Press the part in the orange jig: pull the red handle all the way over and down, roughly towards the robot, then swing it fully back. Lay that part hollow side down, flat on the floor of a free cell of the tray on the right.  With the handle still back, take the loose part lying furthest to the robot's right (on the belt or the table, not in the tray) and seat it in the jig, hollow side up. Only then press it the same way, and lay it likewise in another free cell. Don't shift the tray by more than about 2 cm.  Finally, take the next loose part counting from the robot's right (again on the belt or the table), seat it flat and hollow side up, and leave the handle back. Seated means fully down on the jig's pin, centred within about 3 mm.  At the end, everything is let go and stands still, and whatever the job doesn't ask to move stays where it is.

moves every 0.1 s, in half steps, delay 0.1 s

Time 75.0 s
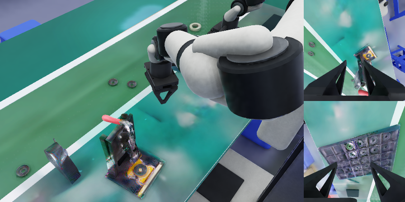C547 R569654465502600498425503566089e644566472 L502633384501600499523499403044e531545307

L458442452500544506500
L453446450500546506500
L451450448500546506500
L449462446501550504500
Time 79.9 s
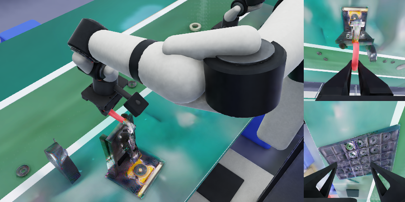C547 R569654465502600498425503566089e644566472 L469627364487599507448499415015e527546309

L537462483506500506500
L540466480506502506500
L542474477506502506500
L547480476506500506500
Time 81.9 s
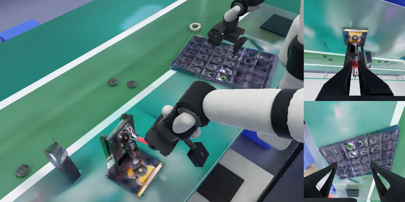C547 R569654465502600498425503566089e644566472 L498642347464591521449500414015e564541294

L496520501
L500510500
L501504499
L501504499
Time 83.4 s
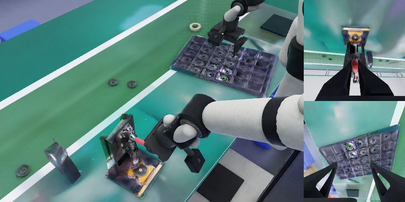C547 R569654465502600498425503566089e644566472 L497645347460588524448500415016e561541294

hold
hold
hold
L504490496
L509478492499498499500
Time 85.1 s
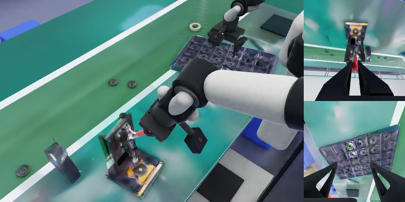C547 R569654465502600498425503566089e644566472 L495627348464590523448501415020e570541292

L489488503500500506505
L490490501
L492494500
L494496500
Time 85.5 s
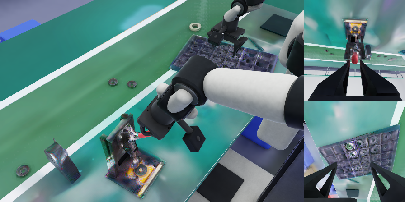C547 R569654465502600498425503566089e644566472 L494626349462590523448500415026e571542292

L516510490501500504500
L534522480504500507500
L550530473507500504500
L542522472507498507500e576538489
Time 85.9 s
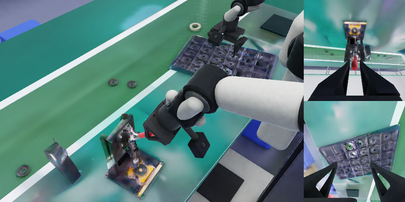C547 R569654465502600498425503566089e644566472 L499630346458588524447499415026e576544291

L525510486506498506495e551532492
L507498499503500503495
L497494503501502501495
L503500506501502499495
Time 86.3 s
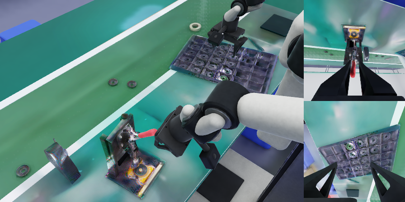C547 R569654465502600498425503566089e644566472 L502632343456586525449499414020e584547290

L504500504501502499495
L503500503501502499495
L503500503501502499495
L501500501500502500495
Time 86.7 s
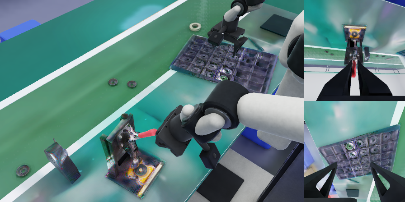C547 R569654465502600498425503566089e644566472 L502632343456586526449500414011e584547290

hold
hold
hold
hold
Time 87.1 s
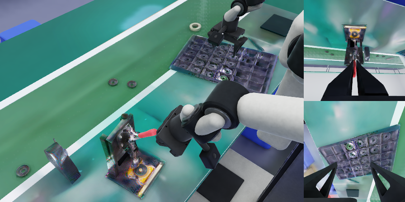C547 R569654465502600498425503566089e644566472 L502632343456586526448500414007e583547290

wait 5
L489488508
L477476517499502499500
L466458520494502492500
L463450520492500489500
L455454528492500489500
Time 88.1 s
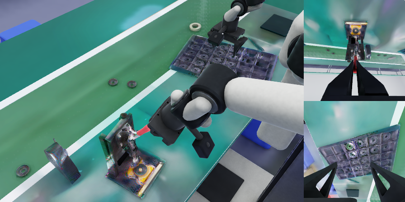C547 R569654465502600498425503566089e644566472 L496622348460588525446500416007e575544290

L456472527492498486500
L450484527489500486500
L449492528489500486500
L448504530489500486500
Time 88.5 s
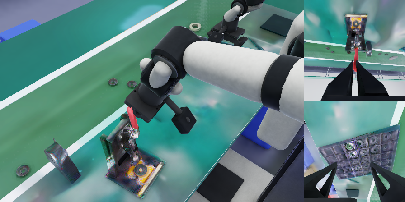C547 R569654465502600498425503566089e644566472 L486616355468593520447500415007e559540294

L448514530489498486500
L449528528489498486500
L453536527490500484500
L462546521490500484500
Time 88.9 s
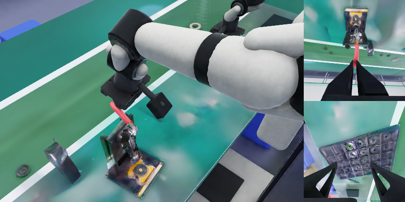C547 R569654465502600498425503566089e644566472 L476619361477596515447500415007e541541302

L467552518489500486500
L476558513489500486500
L482560510490498484500
L490552504492498489500
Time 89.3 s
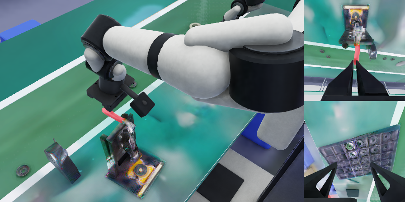C547 R569654465502600498425503566089e644566472 L469628365485598510447500415007e530544309

L496544499494500494500
L497526494
L496512490
L496492493499496499513
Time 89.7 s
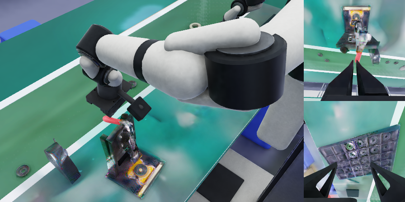C547 R569654465502600498425503566089e644566472 L469633366488599508446500416007e526547312

L496476493499496499513
L494456492499498501531
L492438494500498503525
L493446493499498501519
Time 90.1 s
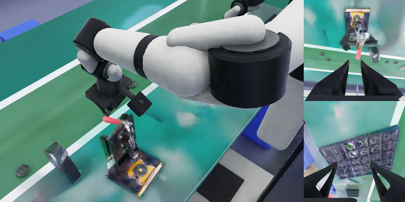C547 R569654465502600498425503566089e644566472 L470626367489599509445502416042e526545311

L492462489497496503508
L494484489
L494494489
L494500489
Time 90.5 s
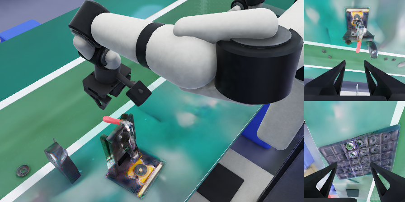C547 R569654465502600498425503566089e644566472 L470621367488599509446501416049e528544311

L494500489
L494500489
L494500489
L497500492
L499500496
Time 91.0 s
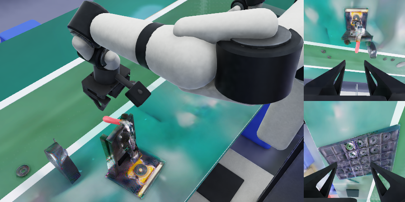C547 R569654465502600498425503566089e644566472 L469621366488599508446500416049e528544311

hold
hold
hold
L525498483503500503500
L550498468506500508500
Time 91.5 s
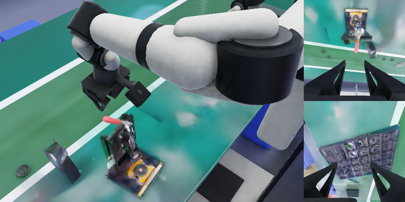C547 R569654465502600498425503566089e644566472 L470621364487599507447499415049e533543308

L582500449511500517500
L598500439517500523500
L605518435518500524500
L595534439518498527500
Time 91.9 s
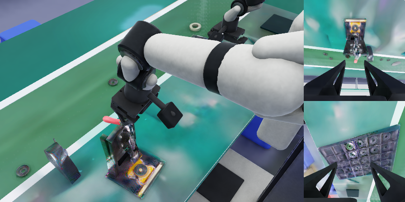C547 R569654465502600498425503566089e644566472 L489624352473595515446498416049e554541297

L578570459518498524500
L551594475520498523500
L521600496517502523500
L503598506516502518500
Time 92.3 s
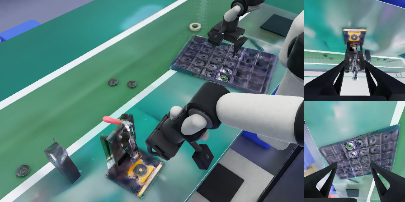C547 R569654465502600498425503566089e644566472 L502643344458587525449500414049e569544292

L483590511511504517500
L482584524508506514500
L479580527507506513500e351512552
L482580527506506508500
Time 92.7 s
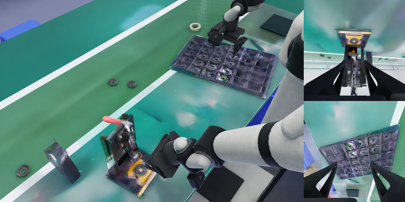C547 R569654465502600498425503566089e644566472 L495659347447579532448499414049e551547297

L489584523
L490578524
L487558524
L491546523
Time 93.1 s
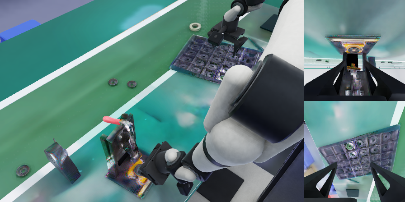C547 R569654465502600498425503566089e644566472 L490673350446578533447499415049e532554305

L501530510
L506512506e496514496
L501500507e503506492
L513504496
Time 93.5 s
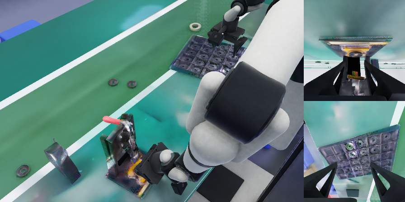C547 R569654465502600498425503566089e644566472 L488675353446577534446499416049e527558308

L520510492
L508500503
L501498507
L503500506
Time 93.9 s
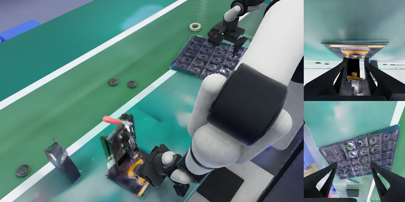C547 R569654465502600498425503566089e644566472 L491677351447578533446500416049e527558307

L500498503
hold
hold
hold
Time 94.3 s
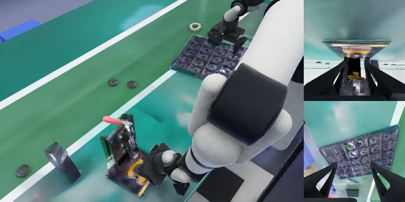C547 R569654465502600498425503566089e644566472 L491677352447578533446500416049e527558307

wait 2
L489512503
L477524506
L482526501
L497522503
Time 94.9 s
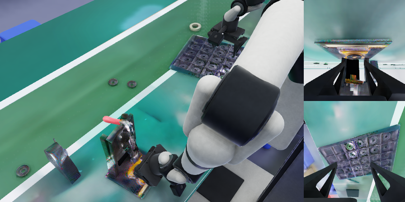C547 R569654465502600498425503566089e644566472 L488679352446578532447499415049e526560308

L503514503
L499506501
L496500501
L496500501
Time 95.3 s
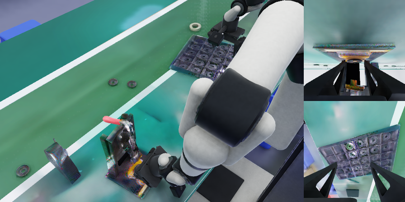C547 R569654465502600498425503566089e644566472 L489681352447578533447499415049e524561309

L496500501
L496500501501500501478
L497500500501500501478
L500502500500500500490
L500502497500500500491
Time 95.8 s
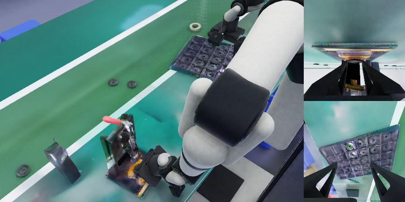C547 R569654465502600498425503566089e644566472 L488681352447578533446500416038e524562309

L500502497500500500491
L500502497500500500491
hold
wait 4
R486496494489506508466 L507482493
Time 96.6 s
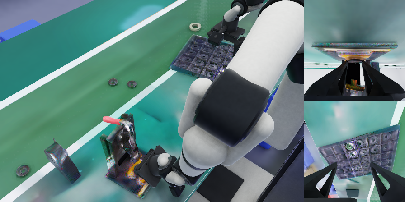C547 R569654465502600498425503566089e645566472 L488681352447578534446500416038e525560309

R473490487476510516466 L514464489
R458486480463518525480 L542440489501498496490
R452488472452522531500 L566426493504498493490
R448488476448524535500e514498497 L573416528509498483490
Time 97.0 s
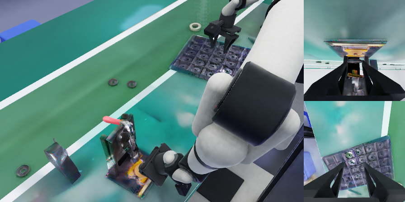C547 R559649460482595474431507572054e647566472 L497672350450580533447502415038e533554304

R448488476445526535500e508502497 L566412561513498476490
R442482476446526534500 L546414601517498475490
R438480477446526537500 L532426612516496473490
R441484474445526535500 L522436625517498472490
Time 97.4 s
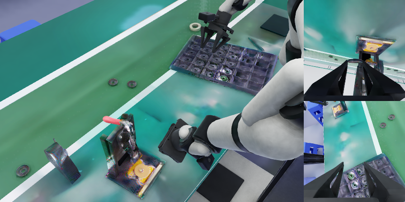C547 R547644454453569445440521578054e648570473 L508657366466585539452520415038e543546300

R441486474443526534500 L520444627517498469490
R436482473443526537500 L512448632517500463490
R435482472443526537500 L511448633518502459490
R438482472445526535500 L501452629518502456490
